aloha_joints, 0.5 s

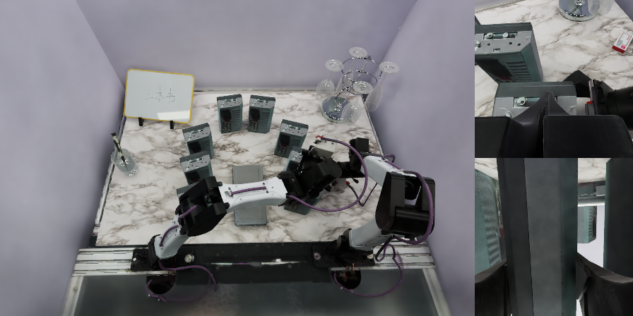R joints -11 89 44 -34 -51 104, 293 -200 103, 25 74 -62, -94 33 1, 59. L joints -72 122 99 -1 -51 -19, 293 -200 192, 92 -31 -25, -33 -95 -2, 0. Camera -146 61 940, 50 -1 -87, -2 -100 1
[-1.264, 2.133, 1.725, -0.019, -0.893, -0.334, 0.00, -0.189, 1.559, 0.770, -0.596, -0.885, 1.821, 0.65]

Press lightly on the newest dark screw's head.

[-1.263, 2.138, 1.694, 0.014, -0.892, -0.334, 0.00, -0.189, 1.559, 0.770, -0.596, -0.885, 1.821, 0.53]
